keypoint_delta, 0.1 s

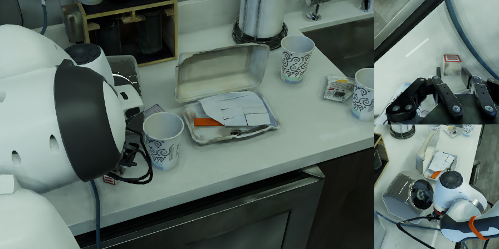R -159 825 764, 5 99 16, -95 0 31, 42. Camera 859, 0 68 74, 100 0 0

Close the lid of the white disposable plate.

R505435484498500508504501499
